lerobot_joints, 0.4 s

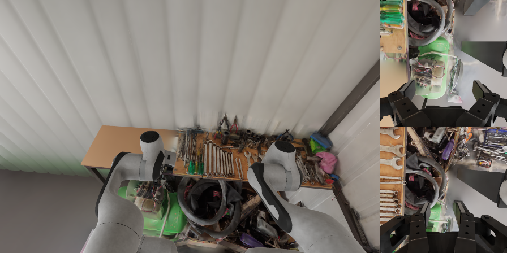R joints 1 -39 0 -155 -1 114 39, 326 -252 287, -3 -2 -100, -99 -11 3, 39. L joints 1 -41 0 -154 -1 113 45, 327 249 304, 0 -1 -100, -100 -1 0, 85. Camera -63 76 1146, 66 5 -75, 8 -100 1
{"right_j1.pos": 0.6, "right_j2.pos": -39.2, "right_j3.pos": -0.1, "right_j4.pos": -154.7, "right_j5.pos": -1.1, "right_j6.pos": 113.9, "right_j7.pos": 39.3, "right_grip.pos": 46, "left_j1.pos": 0.6, "left_j2.pos": -41.3, "left_j3.pos": -0.4, "left_j4.pos": -154.0, "left_j5.pos": -0.6, "left_j6.pos": 112.6, "left_j7.pos": 44.6, "left_grip.pos": 100}

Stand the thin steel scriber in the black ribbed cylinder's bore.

{"right_j1.pos": 2.4, "right_j2.pos": -26.0, "right_j3.pos": -6.9, "right_j4.pos": -148.7, "right_j5.pos": -5.3, "right_j6.pos": 120.9, "right_j7.pos": 15.9, "right_grip.pos": 13, "left_j1.pos": 0.6, "left_j2.pos": -41.3, "left_j3.pos": -0.4, "left_j4.pos": -154.0, "left_j5.pos": -0.6, "left_j6.pos": 112.6, "left_j7.pos": 44.6, "left_grip.pos": 100}
